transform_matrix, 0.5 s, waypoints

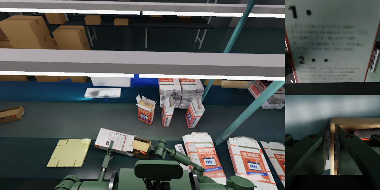R 345 -11 36, 4 26 -97, 12 96 26, 5. L 425 324 121, 99 -13 0, 3 22 -97, 68. Camera -75 57 1292, 69 0 -72, 1 -100 1
right matrix: -0.992 0.123 0.036 0.345 0.129 0.957 0.259 -0.011 -0.002 0.261 -0.965 0.036; gripper: 0.005
left matrix: -0.128 0.028 0.991 0.425 -0.966 0.223 -0.131 0.324 -0.225 -0.974 -0.001 0.121; gripper: 0.068

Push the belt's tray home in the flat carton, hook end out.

right matrix: -0.992 0.124 0.036 0.346 0.130 0.957 0.258 -0.010 -0.002 0.261 -0.965 0.041; gripper: 0.000
left matrix: -0.145 0.033 0.989 0.424 -0.962 0.231 -0.148 0.299 -0.233 -0.972 -0.001 0.118; gripper: 0.057
